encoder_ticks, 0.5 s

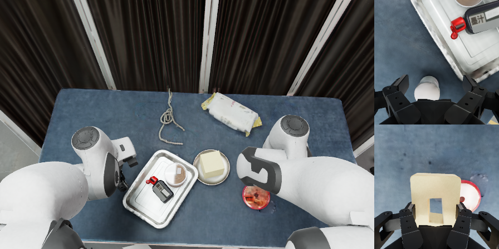R joints 21 3 -20 -150 3 153 39, 434 -246 98, 0 0 -100, -100 -8 0, 54. L joints 16 -1 -17 -159 -13 160 27, 394 241 89, 4 -7 -100, -88 -47 0, 85. Camera 68 -2 1124, 45 2 -89, 5 -100 0
2290,2087,1817,338,2084,3794,2489,54,2233,2037,1850,239,1904,3868,2358,85

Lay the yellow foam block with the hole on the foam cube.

2385,2122,1912,440,2077,3726,2711,14,2274,2032,1884,245,2037,3835,2273,85
